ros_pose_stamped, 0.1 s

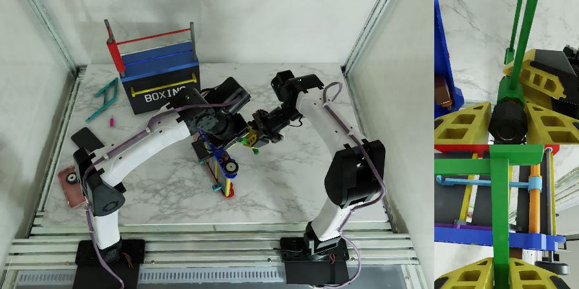R 264 -99 211, -21 71 -67, -93 -36 -9, 10. L 248 -71 259, 24 -43 -87, 41 -77 49, 25. Camera -170 -5 946, 50 -1 -87, -1 -100 1
right_pose: {position: {x: 0.2643, y: -0.0989, z: 0.2110}, orientation: {x: -0.766, y: 0.501, z: 0.307, w: 0.262}}
right_gripper: {position: 0.0098}
left_pose: {position: {x: 0.2484, y: -0.0710, z: 0.2588}, orientation: {x: 0.938, y: 0.235, z: 0.069, w: 0.246}}
left_gripper: {position: 0.0250}

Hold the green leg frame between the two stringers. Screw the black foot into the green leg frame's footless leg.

right_pose: {position: {x: 0.2654, y: -0.0998, z: 0.2090}, orientation: {x: -0.767, y: 0.505, z: 0.300, w: 0.258}}
right_gripper: {position: 0.0000}
left_pose: {position: {x: 0.2492, y: -0.0730, z: 0.2580}, orientation: {x: 0.966, y: 0.022, z: 0.127, w: 0.226}}
left_gripper: {position: 0.0208}
